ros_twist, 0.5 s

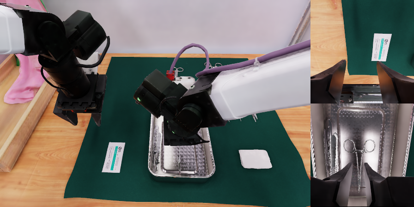R 246 -57 53, 60 -2 -80, 2 -100 3, 22. L 255 169 116, 30 0 -95, -1 -100 0, 55. Camera -69 -10 494, 71 2 -70, 2 -100 -1

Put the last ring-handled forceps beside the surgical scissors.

right_twist: {linear: {x: 0.000, y: 0.001, z: 0.000}, angular: {x: 0.00, y: 0.00, z: 0.00}}
right_gripper: {position: 0.021}
left_twist: {linear: {x: 0.000, y: 0.000, z: 0.000}, angular: {x: 0.00, y: 0.00, z: 0.00}}
left_gripper: {position: 0.056}
